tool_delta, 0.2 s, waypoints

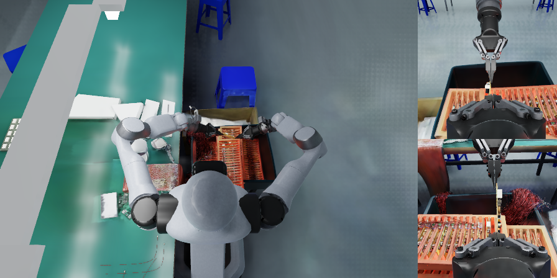R 187 1294 674, -76 65 -1, -1 0 100, 2. L 97 1250 672, 84 54 1, 2 0 -100, 1. Camera 1265, 1 89 46, 100 -1 0

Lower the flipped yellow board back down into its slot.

R500500500500500500498 L500500500500500500499
